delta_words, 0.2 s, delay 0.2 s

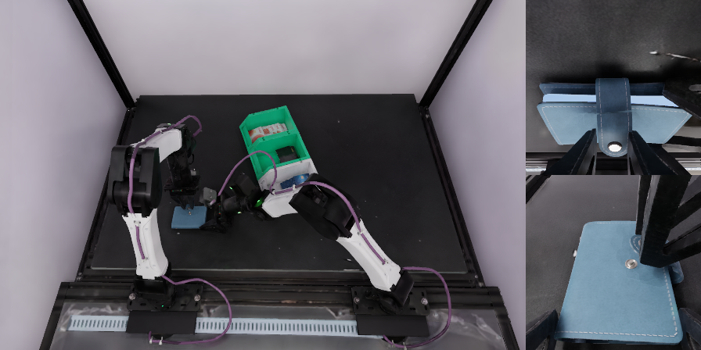R -205 952 420, -89 44 -10, -6 12 99, 76. L -254 924 445, 3 90 -44, 100 -2 3, 19. Camera 970, -2 86 51, 100 2 0

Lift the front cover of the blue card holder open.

R left 1 down 2 near 2 tipnear 1 close 2 L right 1 down 3 near 1 tipnear 1 tipright 1 open 31
